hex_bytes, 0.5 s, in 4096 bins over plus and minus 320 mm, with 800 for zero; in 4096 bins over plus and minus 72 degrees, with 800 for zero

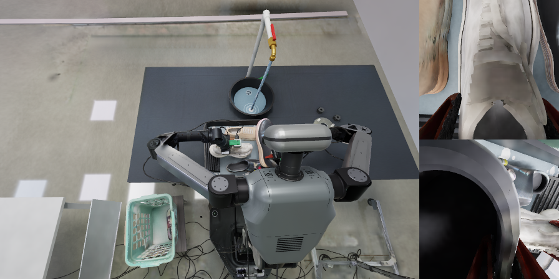R 333 1013 292, -57 82 -1, -79 -55 -25, 10. L 116 1052 354, 37 93 7, -1 8 -100, 60. Camera 1166, 0 93 36, 100 0 0

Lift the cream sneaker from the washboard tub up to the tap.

8008008007FD7FE7FFFFF7AA7E37577FB7FF7FDC57
